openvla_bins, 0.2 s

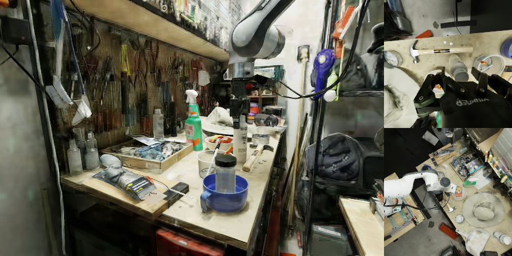R 177 -5 689, 4 98 17, -55 16 -82, 80. Camera 260, -2 -98 -19

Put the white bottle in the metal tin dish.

129 127 128 128 128 128 232
